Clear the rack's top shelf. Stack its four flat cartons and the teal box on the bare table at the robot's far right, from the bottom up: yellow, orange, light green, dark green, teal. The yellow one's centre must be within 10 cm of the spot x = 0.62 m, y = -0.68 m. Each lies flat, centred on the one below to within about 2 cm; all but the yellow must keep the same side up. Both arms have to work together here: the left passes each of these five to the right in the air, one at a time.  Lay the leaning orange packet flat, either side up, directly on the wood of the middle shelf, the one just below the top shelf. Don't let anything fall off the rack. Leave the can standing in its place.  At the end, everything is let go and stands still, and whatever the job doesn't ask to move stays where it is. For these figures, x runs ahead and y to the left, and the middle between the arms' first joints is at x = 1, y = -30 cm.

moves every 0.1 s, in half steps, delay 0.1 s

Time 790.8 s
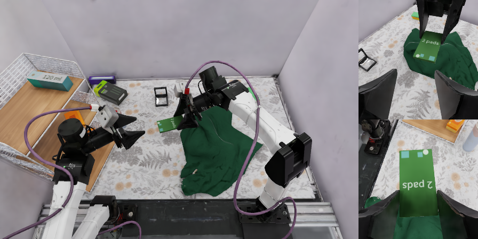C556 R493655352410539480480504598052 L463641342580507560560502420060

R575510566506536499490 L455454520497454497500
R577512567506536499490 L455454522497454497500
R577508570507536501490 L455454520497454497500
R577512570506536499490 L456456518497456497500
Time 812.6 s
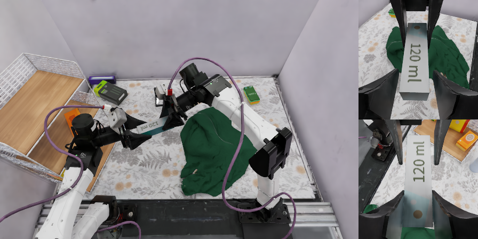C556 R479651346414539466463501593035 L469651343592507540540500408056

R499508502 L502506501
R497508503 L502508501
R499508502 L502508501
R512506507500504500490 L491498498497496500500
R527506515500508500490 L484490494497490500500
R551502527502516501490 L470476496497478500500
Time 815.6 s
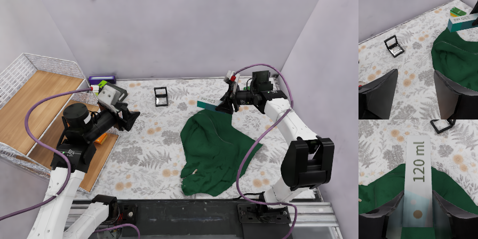C556 R536670383415541533539506592035 L456638357555517582583501444057

R564498561513540497490
R573506569513546497490
R574506577514550496490
R563504571514546499490
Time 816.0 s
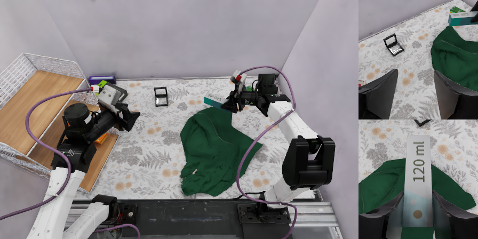C556 R543675389421542546552506585035 L456638357555517582583500445057

R566508576513548497490
R571512580514550499490
R568514578513546497490
R572524579510550498490
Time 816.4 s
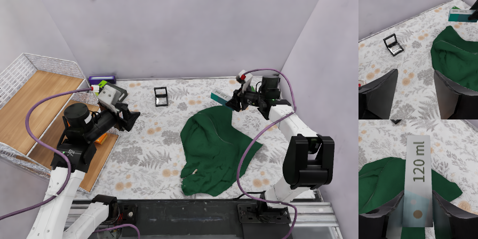C556 R551679395431542559567505574035 L456638357555517582583500445057

R575524581510552498490
R569516576513548497490
R575516578513550497490
R580516582515552497490
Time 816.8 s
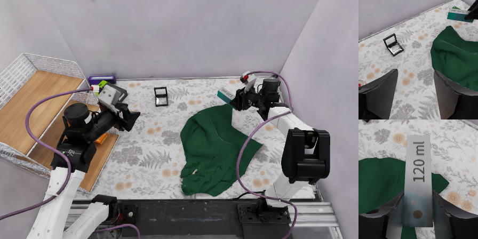C556 R559687403443544570579505561035 L456638357555517582583500444057

R576508577515550497490
R575508573515550497490
R570502566515546497490
R564494564515542497490
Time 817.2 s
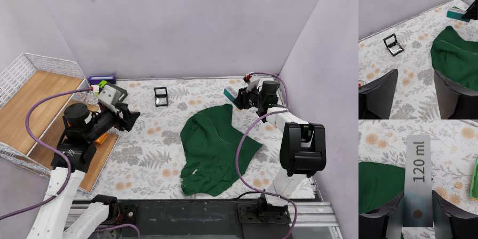C556 R566694410457545578589504546035 L456638357555517582583500444057

R561490558515538497490
R556486552515534497490
R547472547517528498490
R542464546520524498490
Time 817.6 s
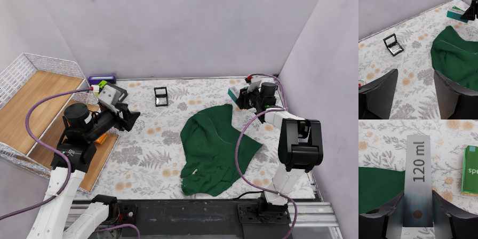C556 R571699413467547582593503535035 L456638357555517582583500444057

R540462546520524498490
R540462546520524498490
R541464547520524498490
R541464547520522498490
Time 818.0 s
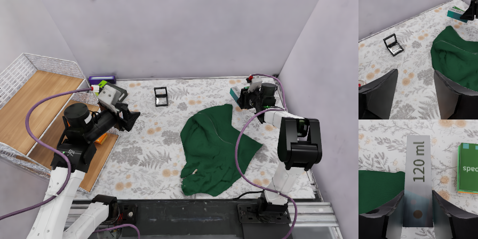C556 R573701415471547584595503531035 L456638357555517582583500444057

R538460548520522498490
R535454545521520497490
R529448543521518497490
R528442542523514498490
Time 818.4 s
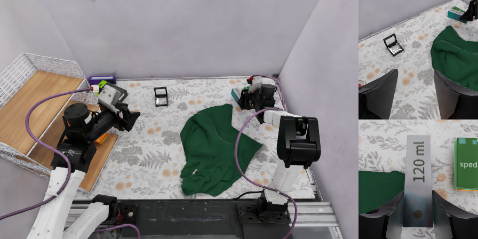C556 R575703415475548584596503527035 L456638357555517582583500444057

R525442542523514498490
R524442540523512498490
R523446538521512497490
R518460528515508497490
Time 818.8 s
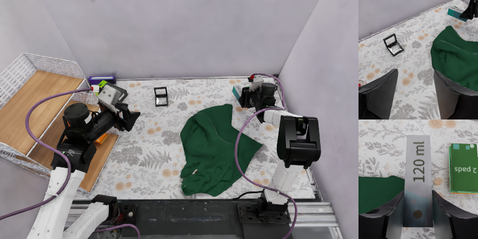C556 R576700418477544587597502524035 L456638357555517582583500444057

R511480515508506499490
R505494504
hold
R497506497
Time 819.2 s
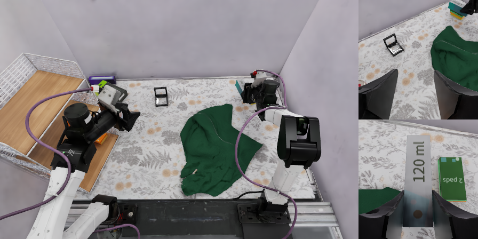C556 R578695421481539590598500521035 L456638357555517582583500444057

R497506497
R498506496
R497506497
R497506497
R498506496
R498506496
R498506496
R498506496
R498506496
R500506497
R500506497
R500506497
R500506497
R500506497
R518510510
R537516521
R561520536
R572510547
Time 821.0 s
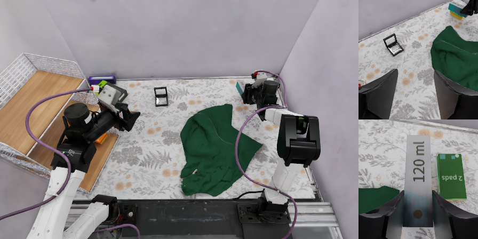C556 R581699422482541589598501520035 L456638357555517582583500444057

R568498549507498498490
R537486534507496498490
R521488528507494498490
R514492524507492498490
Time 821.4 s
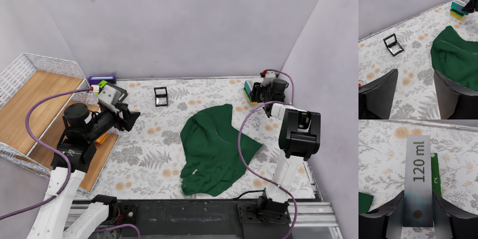C556 R593703427485542590599502516035 L456638357555517582583500444057

R518496528507492498490
R519498524505494497490
R517498517505496497490
R507492514507494498490
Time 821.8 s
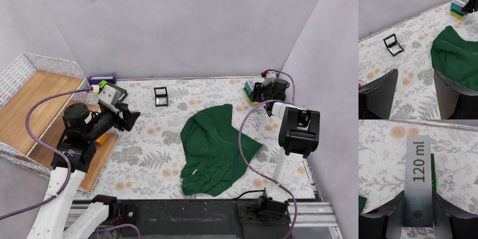C556 R595706430484542589599502517035 L456638357555517582583500444057

R498492512507494498490
R498496512507494498490
R498502512507494498490
R498506509507494498490
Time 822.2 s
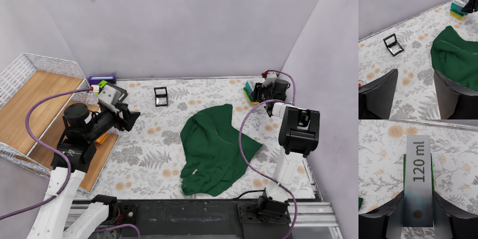C556 R596706430484542589598502517035 L456638357555517582583500444057

R499508507504496498490
R499506504
R499504502
R499504502
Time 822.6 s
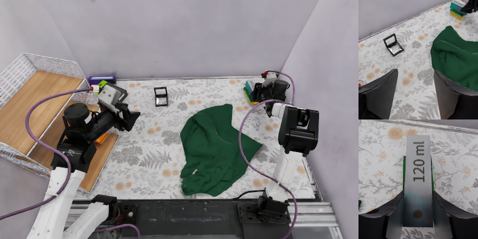C556 R596707431483540590598501518035 L456638357555517582583500444057

R499504502
R499504502
R497504500
hold
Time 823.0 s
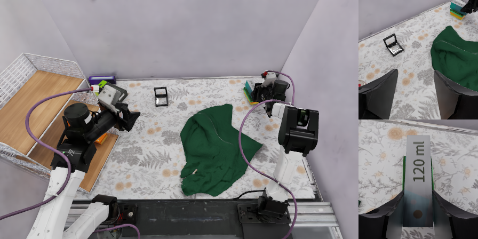C556 R596707431483540590598500518035 L456638357555517582583500444057

hold
hold
R498502499500498500540
R498502499499498502540
R498502499499500502539
